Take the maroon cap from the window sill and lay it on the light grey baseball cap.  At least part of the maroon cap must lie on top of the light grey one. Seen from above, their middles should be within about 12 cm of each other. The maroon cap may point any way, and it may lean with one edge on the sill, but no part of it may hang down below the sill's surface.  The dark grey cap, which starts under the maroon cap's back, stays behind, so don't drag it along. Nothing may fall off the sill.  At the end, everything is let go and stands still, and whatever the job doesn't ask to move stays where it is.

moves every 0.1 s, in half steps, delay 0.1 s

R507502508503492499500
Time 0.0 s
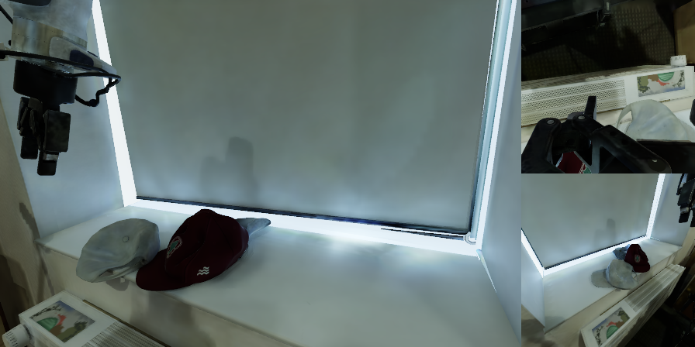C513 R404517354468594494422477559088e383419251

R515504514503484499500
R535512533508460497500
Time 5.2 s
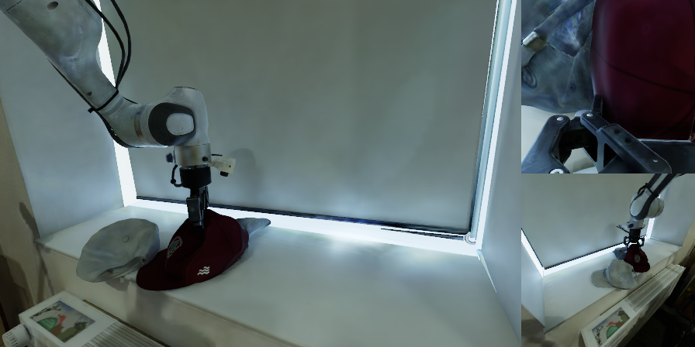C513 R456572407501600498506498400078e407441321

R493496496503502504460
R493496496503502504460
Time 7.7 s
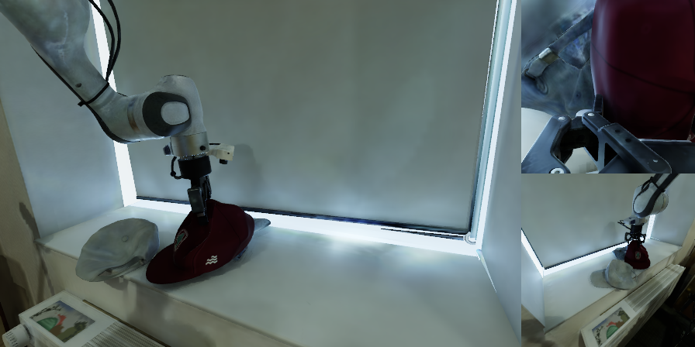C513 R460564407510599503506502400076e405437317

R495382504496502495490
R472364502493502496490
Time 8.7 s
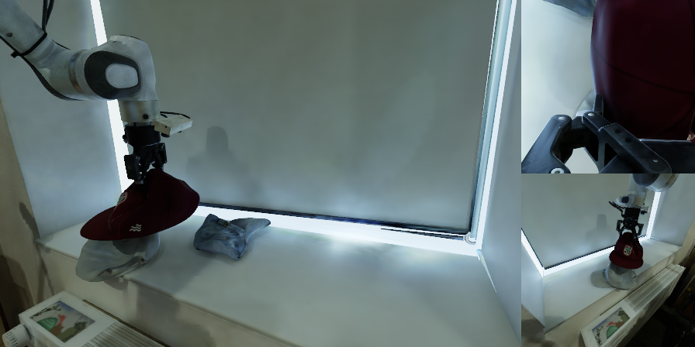C513 R421543413493599512483511402076e394426303

R398516506508522511490
R430516505503516504490
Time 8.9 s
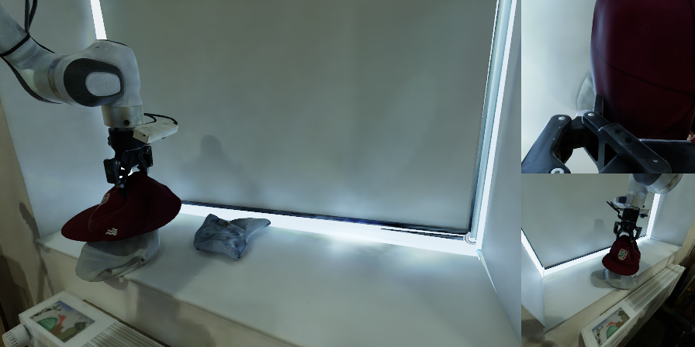C513 R410545414489598516476513404076e392425302

R466508505502510501490
R486502506500508500490
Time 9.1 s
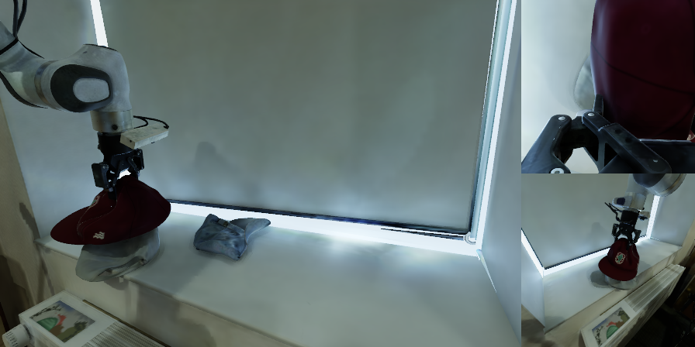C513 R404547414488598517474513404076e391425302

R498496508500508500490
R501494507500506500490
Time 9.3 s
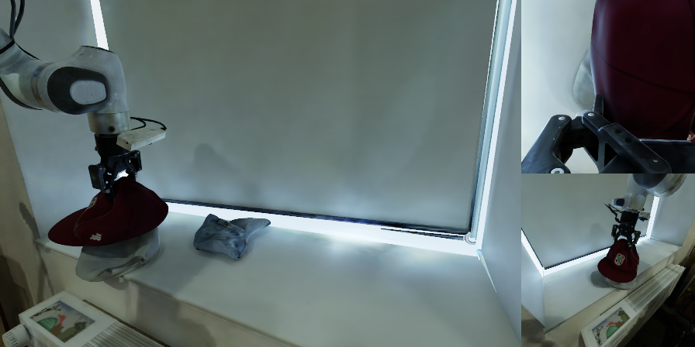C513 R403547414488598517473513405076e391425302

R501494507500506500490
R501494507
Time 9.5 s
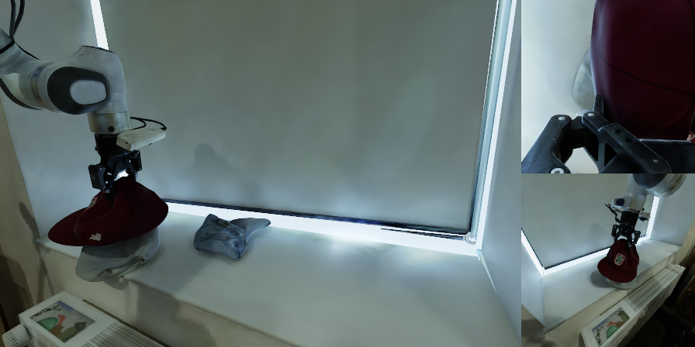C513 R403547414488598517473513405076e391425302

R501496507
R501498507
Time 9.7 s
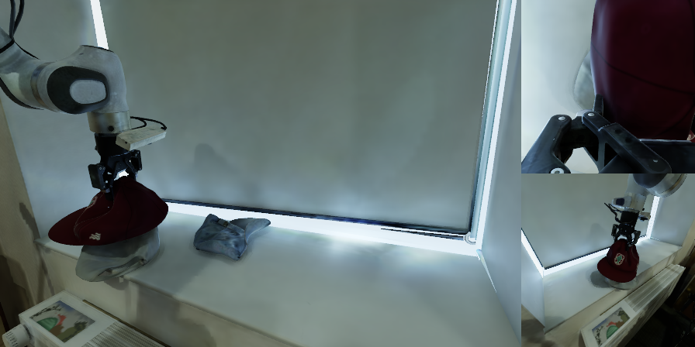C513 R403547414488598517471513405076e391425302

R501498507
R502500505
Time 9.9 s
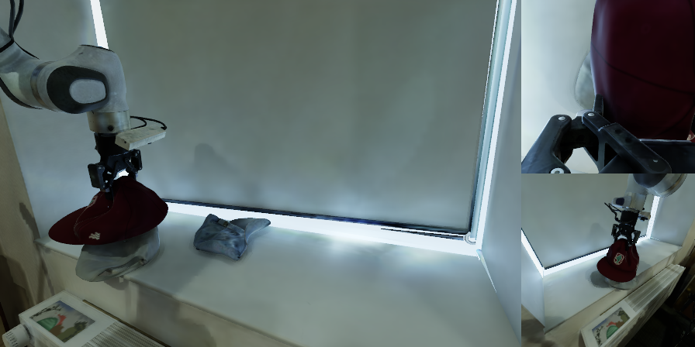C513 R403546414488598517470513405076e391425301

R502500505
R503502504
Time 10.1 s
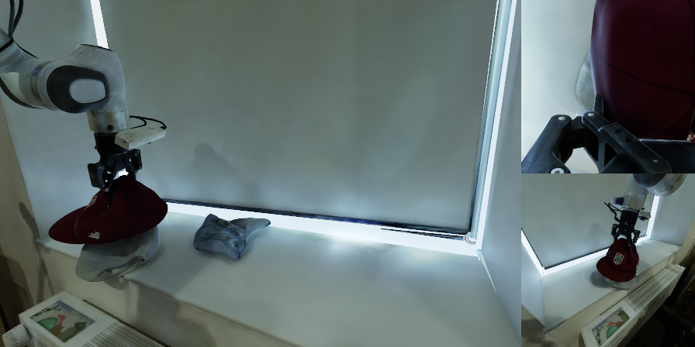C513 R403546414488598518470513405076e391425302

hold
R502504501
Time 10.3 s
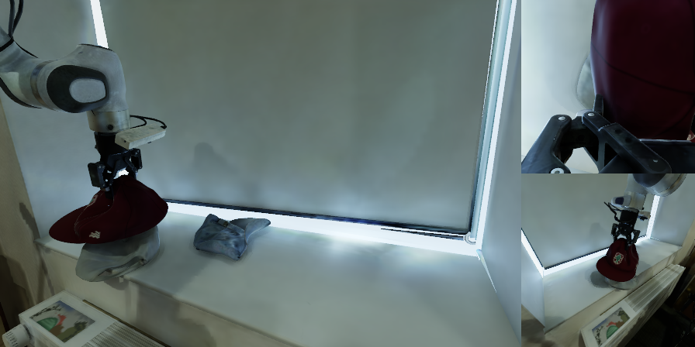C513 R403546415489598518470514406076e391425302

R502504501
R502504501
R502504501
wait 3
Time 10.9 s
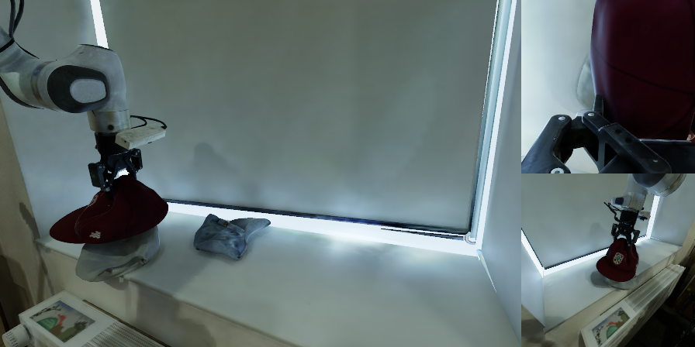C513 R403546415489598518470514406076e391425302

hold
hold
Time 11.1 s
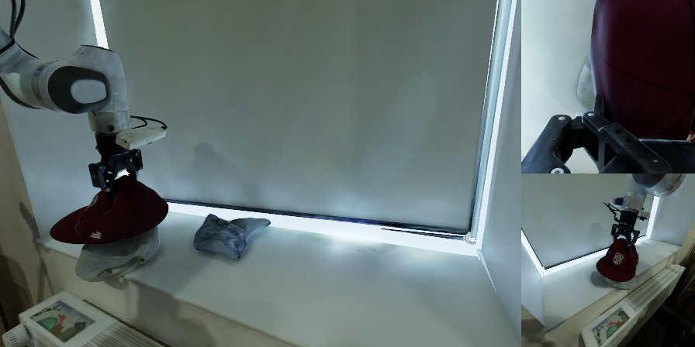C513 R403546415489598517470513405076e391425302

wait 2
R499516497
R499532497
R500548500501502498490
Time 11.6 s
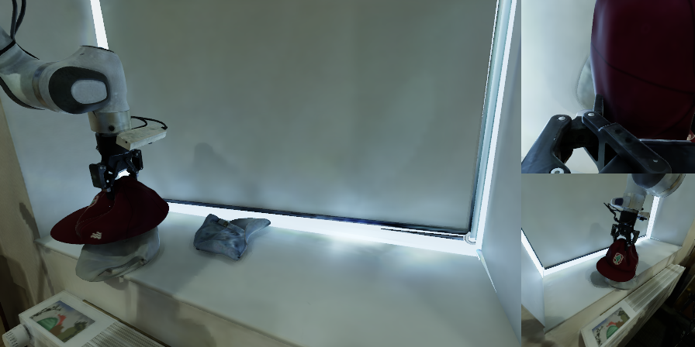C513 R403547415489598517471513405076e391425303

R500560500
R499558502
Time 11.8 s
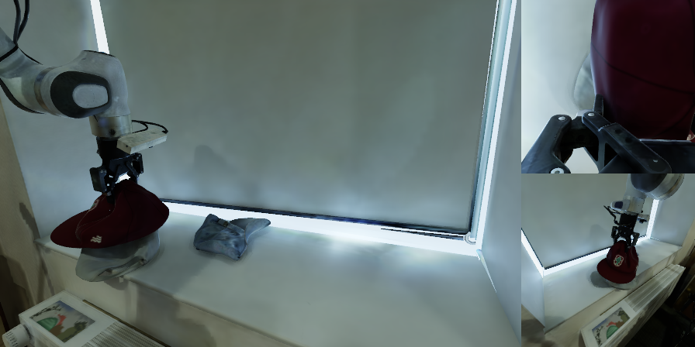C513 R404550415489598516470512405076e391426304

R497552501
R496542500
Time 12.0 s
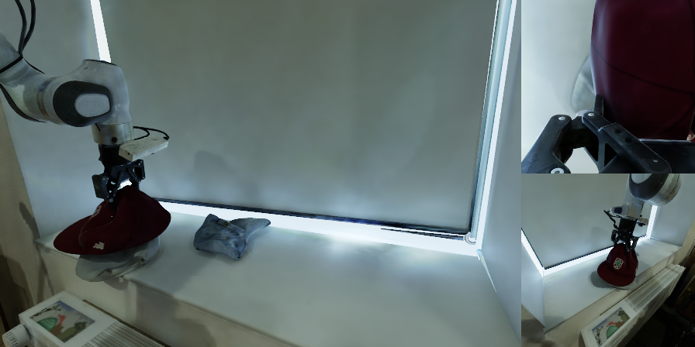C513 R404555415490598516470512405076e391427307

R496534500
R493516501505500503490
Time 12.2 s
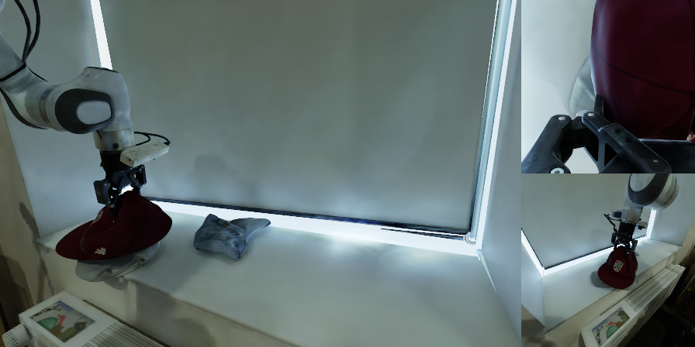C513 R404558415490598516470512405076e391429309

R493502501505500503490
R492498498505500503514
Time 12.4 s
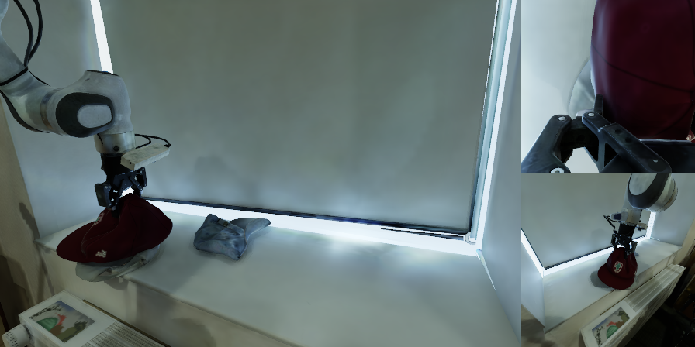C513 R404559415491598516470512405076e392429309

R494498499505500503512
R494498499505500503512
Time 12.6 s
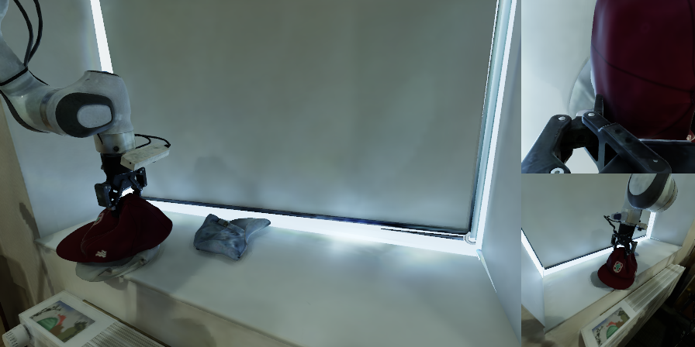C513 R404559415491598516470512405079e392429309

R494498499505500503507
R494498499505500503500
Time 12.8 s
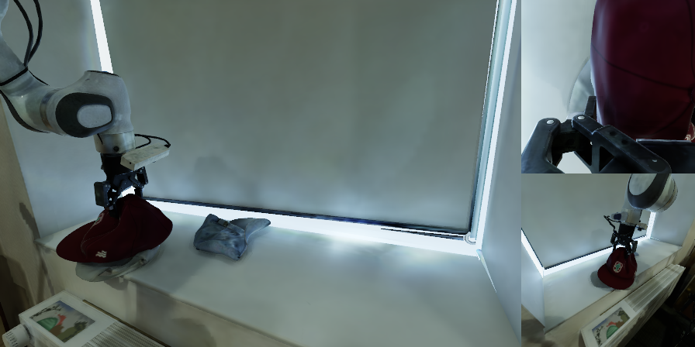C513 R404559415491598516470512405088e392429309

R494498499505500503500
R493500496
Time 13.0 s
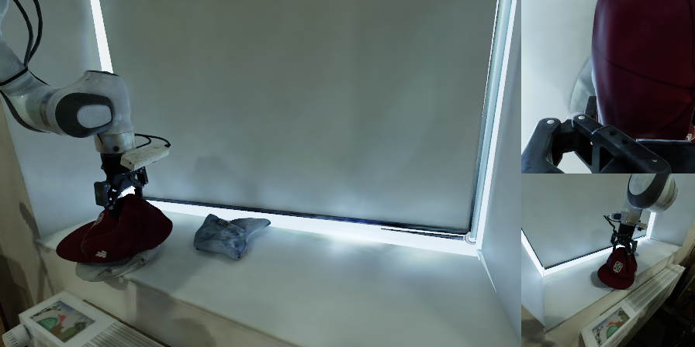C513 R404559415490598516469513406088e392429309

R496500494
R499500493
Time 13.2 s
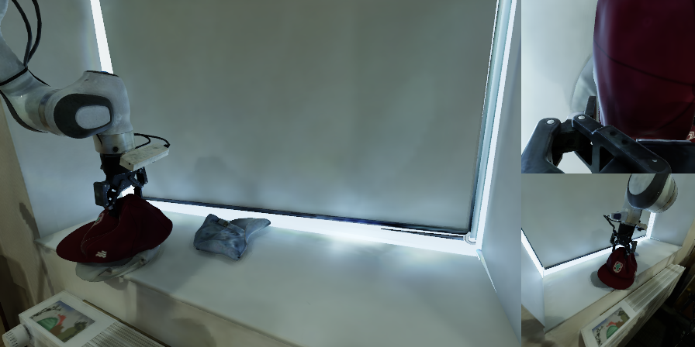C513 R403559416490598517469514406088e391429309

R502498492
R503496495
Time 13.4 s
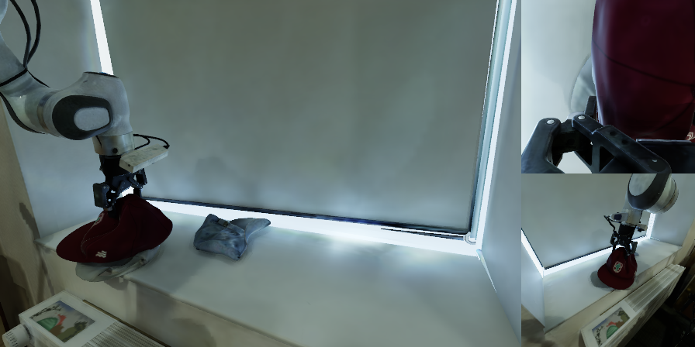C513 R403559415490598518469514406088e392429309

R503480495
R501468494
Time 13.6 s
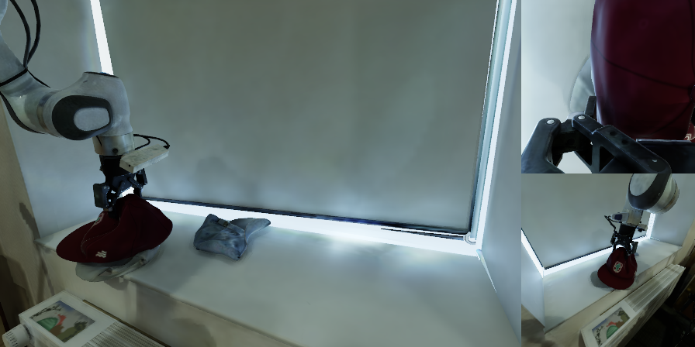C513 R404559415489598518470514406088e392429309

R505438487
R506412479
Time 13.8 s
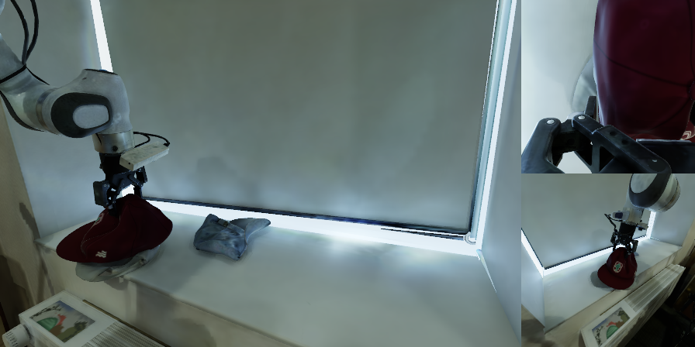C513 R404557415490598519469515406088e392428307

R509390469
R512374463
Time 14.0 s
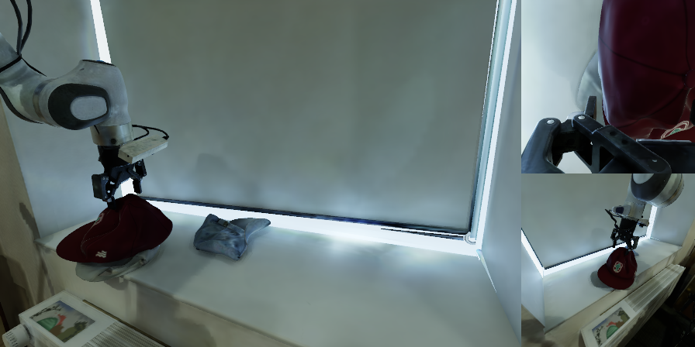C513 R404551415489597521469516406088e391426304

R514394464494500499500
R513420466492502498500
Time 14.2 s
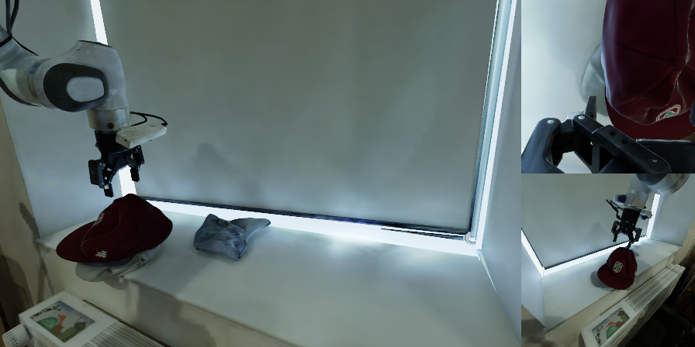C513 R405542414488597521470517406088e391423298

R510458471492502498500
R508486480490504497500
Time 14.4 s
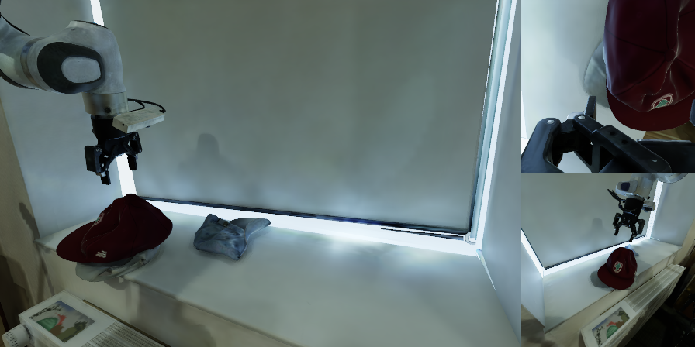C513 R405535413488597522471517406088e390422294

R508504484490504497500
R508508488490504497500
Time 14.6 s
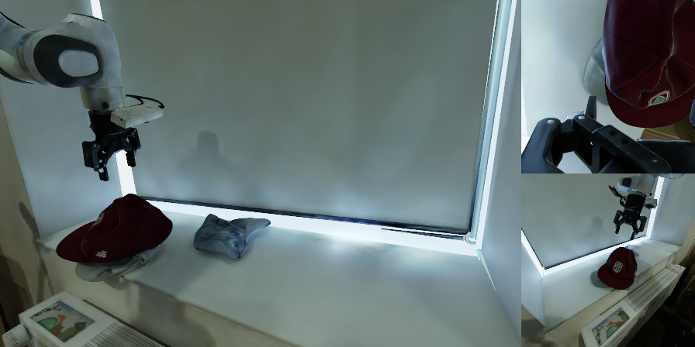C513 R405533412488597522471517406088e390421292

R508506488492504498500
R509504491492504498500
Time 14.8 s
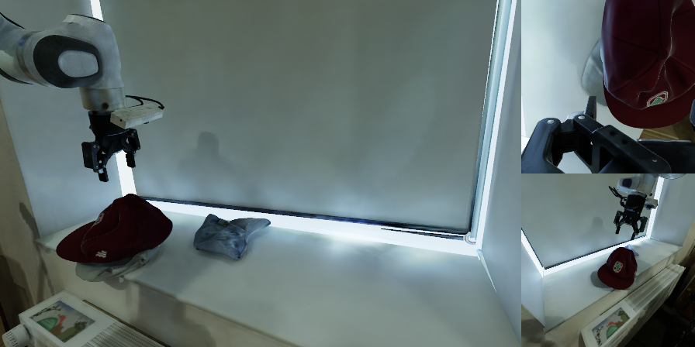C513 R405534411488597521471517406088e390421292

R507502495495504497500
hold
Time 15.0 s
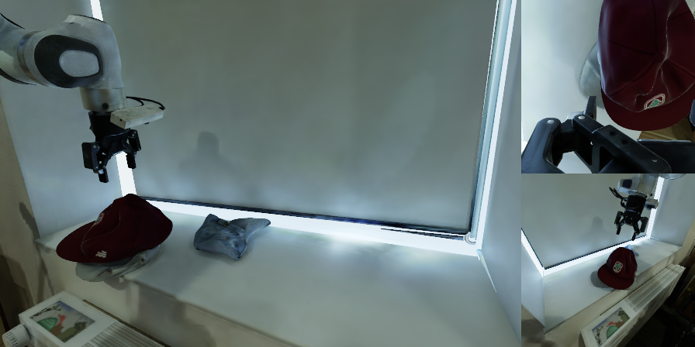C513 R406534410489597520470515406088e390421292

hold
R495498504
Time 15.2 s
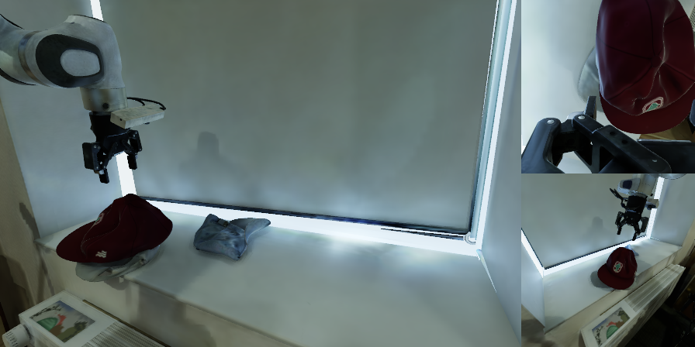C513 R407535410490598519470515406088e390421292

R496498507
R497498505
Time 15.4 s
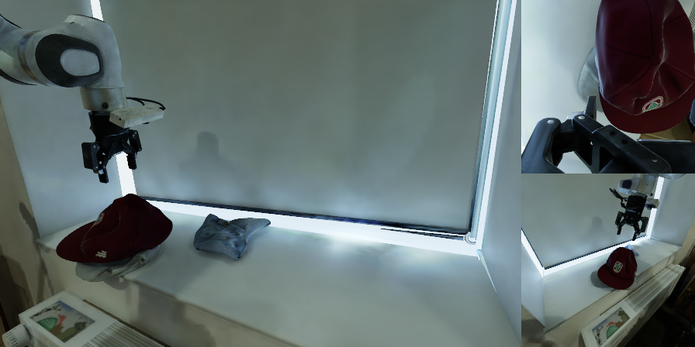C513 R406534410490598518469515406088e390421292

R500500504
hold
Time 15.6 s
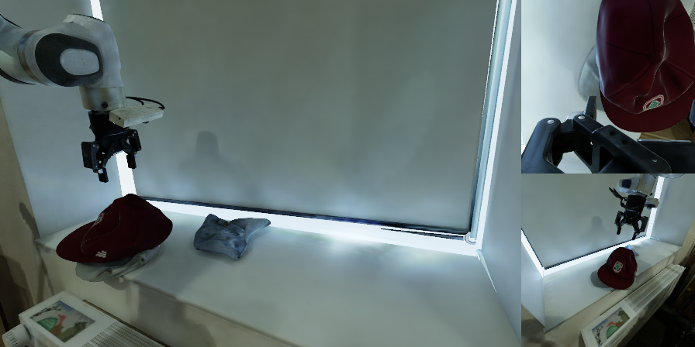C513 R406534410490598519470515406088e390421292

hold
hold
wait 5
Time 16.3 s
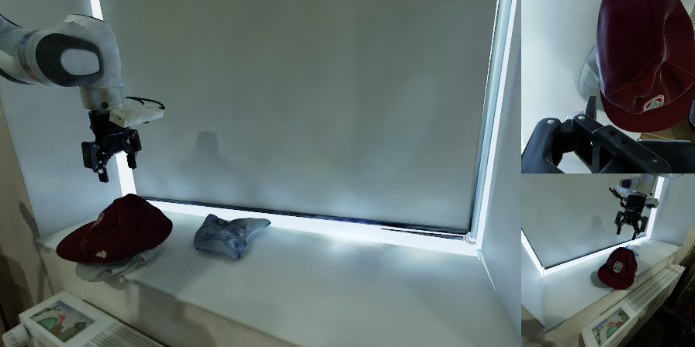C513 R406534410490598519470515406088e390421292

hold
hold
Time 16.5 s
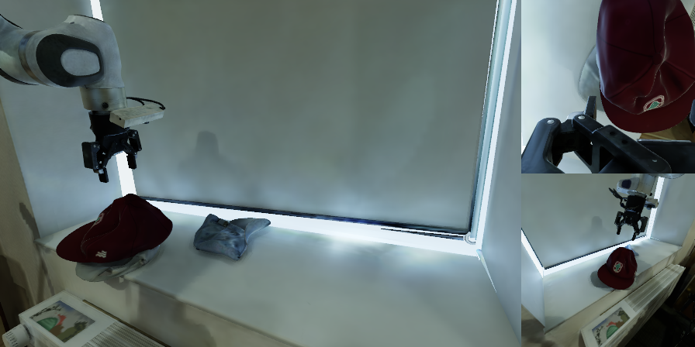C513 R406534410490598518470515406088e390421292

hold
hold
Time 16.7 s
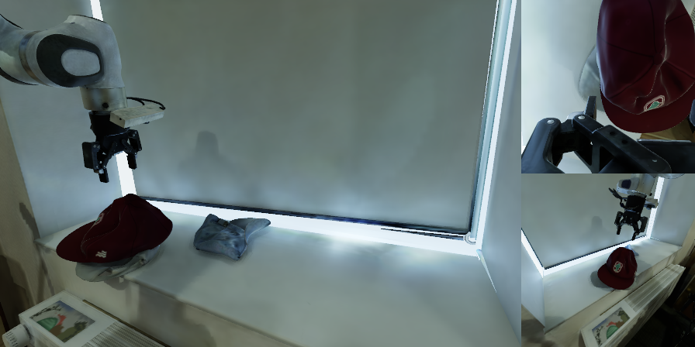C513 R406534410490598518470515406088e390421292

hold
hold
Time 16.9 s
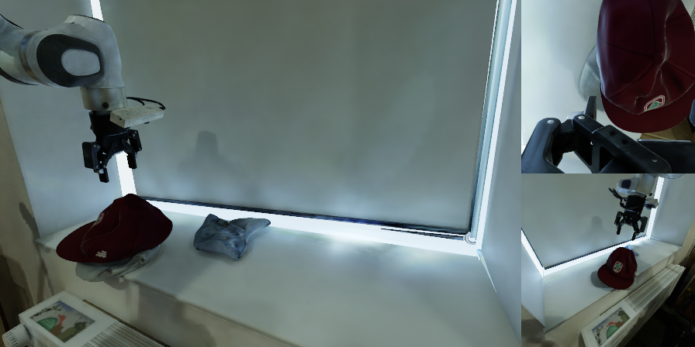C513 R406534410490598518470515406088e390421292

done
